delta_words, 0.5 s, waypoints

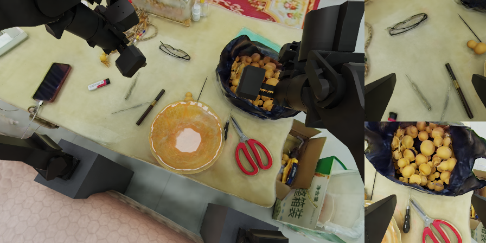R 210 368 221, 15 85 51, 96 1 -30, 86. L -133 385 360, 38 86 33, 58 6 -81, 86. Camera 568, -1 92 38, 100 1 0

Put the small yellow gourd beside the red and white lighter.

R left 21 down 24 away 2 tipnear 4 ccw 2 tipleft 1 L right 66 down 50 near 33 tipnear 7 cw 21 tipleft 8
